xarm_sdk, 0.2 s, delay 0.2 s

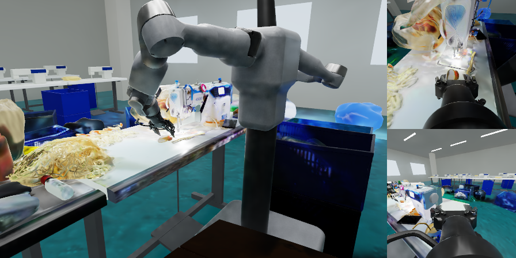R 302 -561 204, 83 49 -27, 50 -87 -2, 88. L 365 193 24, 17 -65 -74, -97 -25 0, 70. Camera -383 1030 362, 56 -78 -27, -81 -58 0
right.set_servo_cartesian([301.7, -561.0, 203.6, -175.5, -74.6, 25.7])
right.set_gripper_position(850)
left.set_servo_cartesian([365.1, 193.4, 23.8, 179.9, -42.0, -75.4])
left.set_gripper_position(674)

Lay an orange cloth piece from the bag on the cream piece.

left.set_servo_cartesian([304.1, 157.2, 89.2, 180.6, -34.5, -82.8])
left.set_gripper_position(472)
